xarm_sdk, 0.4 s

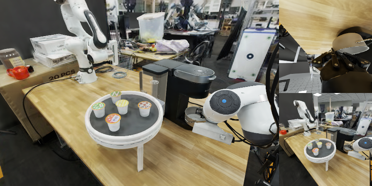R 468 -2 78, 31 -64 -70, 92 40 3, 6. Camera 261 584 527, 69 -52 -50, -61 -79 -2
arm.set_servo_cartesian([468.3, -2.0, 78.5, 177.5, 45.3, 111.9])
arm.set_gripper_position(61)

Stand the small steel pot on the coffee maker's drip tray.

arm.set_servo_cartesian([470.4, -2.3, 76.5, 177.0, 45.3, 111.3])
arm.set_gripper_position(2)
